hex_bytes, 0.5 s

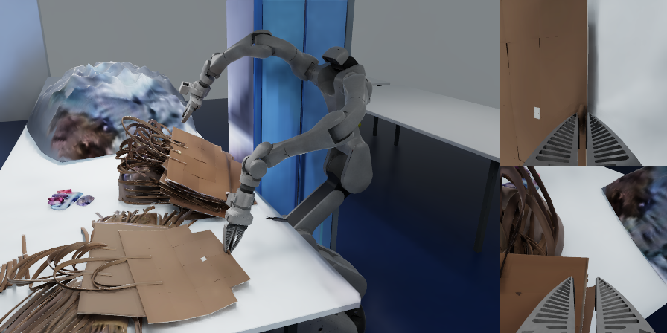R -350 559 2281, -49 81 33, -7 -41 91, 33. L -83 866 1458, -29 95 -15, 86 33 40, 11. Camera 920, 0 34 94, 100 0 0

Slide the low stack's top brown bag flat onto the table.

8028027FE800800800B5F5C4AA67307107A985CFFF
